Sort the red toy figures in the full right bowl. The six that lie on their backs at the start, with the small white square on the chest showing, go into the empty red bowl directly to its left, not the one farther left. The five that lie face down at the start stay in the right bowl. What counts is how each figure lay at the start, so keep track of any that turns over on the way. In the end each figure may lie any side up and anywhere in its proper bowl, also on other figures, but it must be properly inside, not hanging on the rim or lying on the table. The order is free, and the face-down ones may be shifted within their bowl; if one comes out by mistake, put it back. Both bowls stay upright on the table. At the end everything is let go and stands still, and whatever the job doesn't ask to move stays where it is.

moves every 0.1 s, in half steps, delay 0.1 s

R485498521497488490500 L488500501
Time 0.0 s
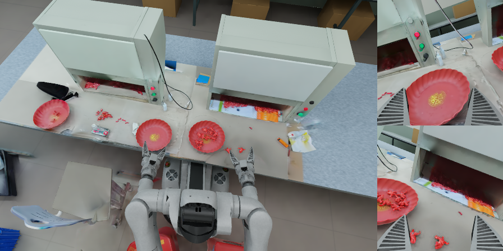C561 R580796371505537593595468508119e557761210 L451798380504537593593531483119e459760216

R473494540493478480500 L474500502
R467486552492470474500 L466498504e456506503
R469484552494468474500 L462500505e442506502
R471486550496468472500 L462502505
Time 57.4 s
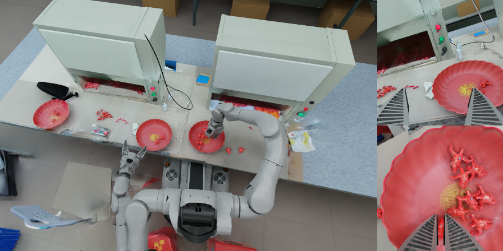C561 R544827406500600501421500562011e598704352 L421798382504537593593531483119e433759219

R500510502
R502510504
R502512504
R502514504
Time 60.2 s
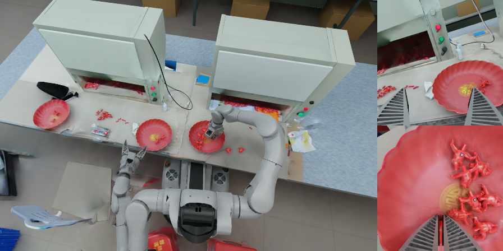C561 R544831406500600501421500561006e597707353 L421798382504537593593531483119e433759219

R500496498
R500492498
R500482498
R500472500
R500458502
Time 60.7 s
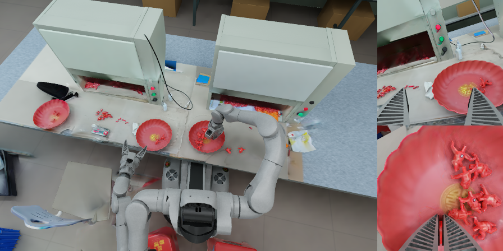C561 R545829406501600501421500561006e598705353 L421798382504537593593531483119e433759219

R498448502
R496440502
R496438502
R496458502
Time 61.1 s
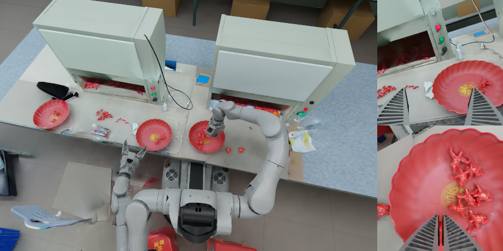C561 R545821406501600501421500561006e598701351 L421798382504537593593531483119e433759219

R498480502
R498494498
R498494498
R498494498
R498494500
R498496500
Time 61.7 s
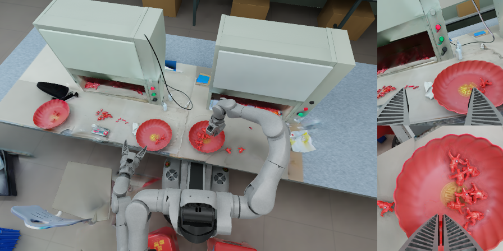C561 R545817406501600501421500561006e599699351 L421798382504537593593531483119e433759219

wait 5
R496474500502492500500
R494450500504484502500
R482438503506478504500
R474438504506476504500
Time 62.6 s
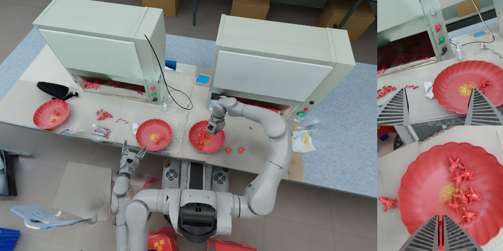C561 R543809406499600503416497554006e599696349 L421798382504537593593531483119e433759219

R458448505506472502500
R450458505508470501500
R440470506508468501500
R434480504510468503500
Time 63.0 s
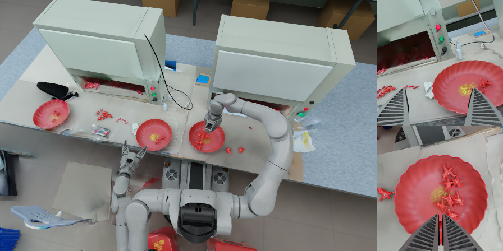C561 R533800407496600507407494536006e597692349 L421798382504537593593531483119e433759219

R430490505510466503500
R430496501510464501500
R428504501510464501500
R428510499510464501500
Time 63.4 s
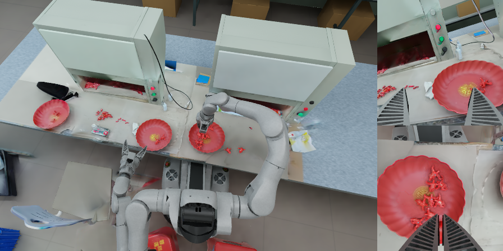C561 R519798409492599514401490512006e591692352 L421798382504537593593531483119e433759219

R430512497510462499500e467526518
R430514497510462499500e467530520
R431522495510464499500
R429522495510464499500
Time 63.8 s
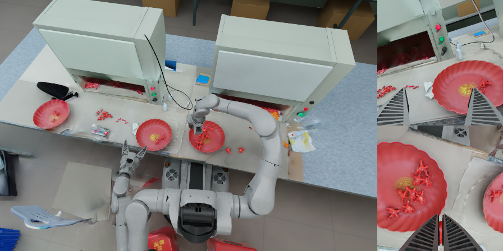C561 R505799410487597520402490485006e584695355 L421798382504537593593531483119e433759219

R427520495510464499500
R428522497512464497500
R427524495512464497500
R429526493512466497500e455536513
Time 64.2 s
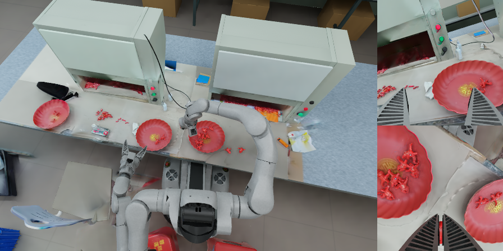C561 R493801411484596524407494463006e577697357 L421798382504537593593531483119e433759219

R429528495512468497500e455540511
R433536492510470495500
R431536495510470495500
R429536495510470497500
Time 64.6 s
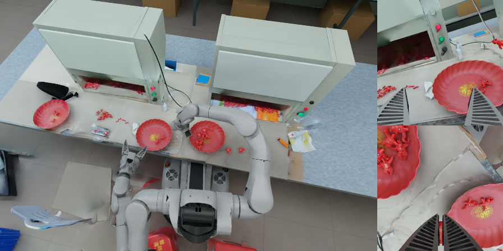C561 R479806412480593530419501442006e566704358 L421798382504537593593531483119e433759219

R434540496508474497500
R436544496508476495500
R440550498506480496500
R444556500504484498500e447564493
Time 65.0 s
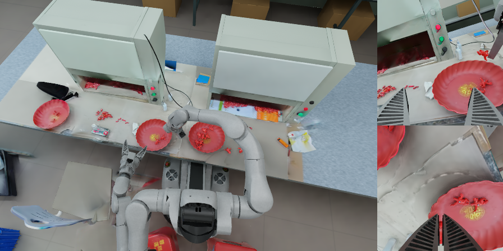C561 R467811413477592532428507431006e557709358 L421798382504537593593531483119e433759219

R456556503502492498500e455570493
R466556496
R472548496
R484532495
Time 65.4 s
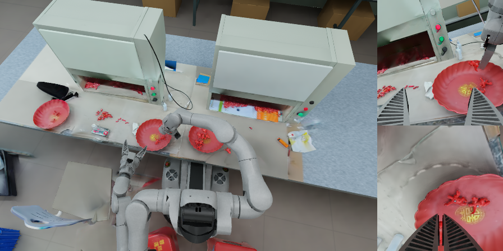C561 R460820415477591533431509428006e548719357 L421798382504537593593531483119e433759219

R490528497
R492528501e487538493
R492528501e487540493
R494528496
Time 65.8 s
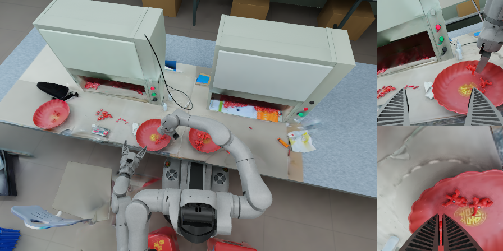C561 R458824417477591533432509428006e544725355 L421798382504537593593531483119e433759219

R494522496
R494518494
R496518496
R496518498e494528494
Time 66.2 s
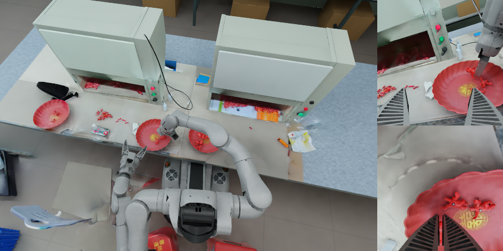C561 R456826417476591533432508428006e542728354 L421798382504537593593531483119e433759219

R496518498e493530492
R500518494
R500510494500500500519
R496506494500500500519
